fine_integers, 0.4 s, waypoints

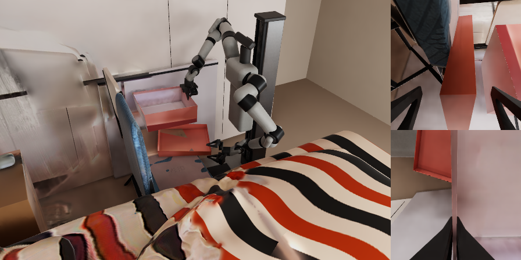R 222 -270 244, 5 0 -100, 100 2 5, 3. L 189 8 14, 88 -46 -7, 6 -4 100, 89. Camera 832 1563 1320, -28 -78 -56, -94 34 0
22190,-27025,24385,21765,22219,535,336,18897,799,1416,14678,8769,8321,8903

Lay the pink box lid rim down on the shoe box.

22191,-27027,24387,21770,22230,517,0,18350,975,2141,15168,5373,5326,8997
